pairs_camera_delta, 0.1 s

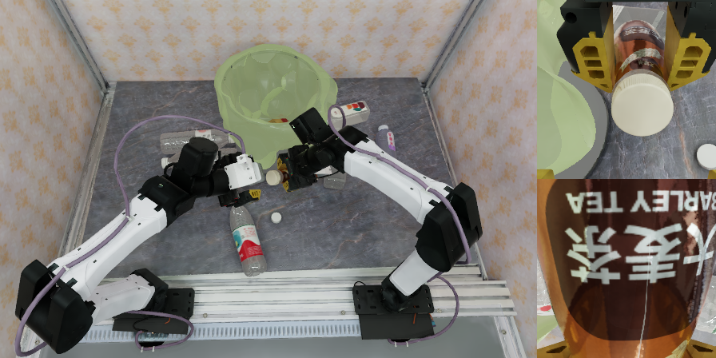R 37 -7 899, -49 28 82, 26 95 -16, 37. L -36 -2 835, 70 -9 71, 28 95 -16, 61. Camera 947, 2 -48 -88

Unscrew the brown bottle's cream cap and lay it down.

R: rotation rx=+0.1 ry=+0.0 rz=-0.1 grip=-37 | L: position x=+14 y=+0 z=+7 rotation rx=-0.1 ry=-1.0 rz=+0.0 grip=+1
